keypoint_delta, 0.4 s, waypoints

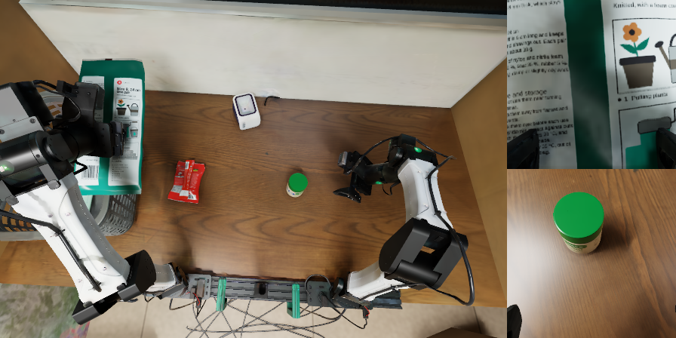R 288 744 294, -62 76 19, 30 0 96, 97. L -306 480 299, 1 73 69, 99 6 -8, 69. Camera 908, 2 92 40, 100 -2 0

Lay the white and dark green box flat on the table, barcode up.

R500500500501500504498500496 L625571547513534433522557428
